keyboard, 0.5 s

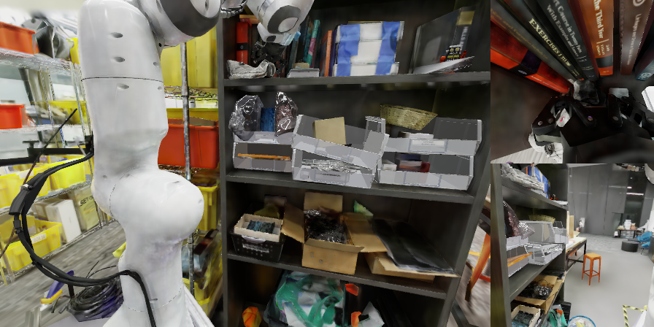R 71 -136 969, -31 58 75, 86 51 -5, 65. Camera 289, 0 27 96, 100 -1 0

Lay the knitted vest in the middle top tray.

> d1 r50 s38 q1 l3 z11
